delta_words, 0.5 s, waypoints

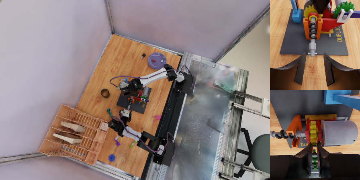R -1 1245 354, -19 98 9, 32 -3 95, 12. L -55 1270 228, 31 26 91, 95 -5 -31, 40. Camera 1349, 0 95 30, 100 0 0

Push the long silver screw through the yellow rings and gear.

R near 1 tipnear 1 close 12 L left 3 down 3 away 5 tipnear 1 ccw 1 tipleft 2 open 1
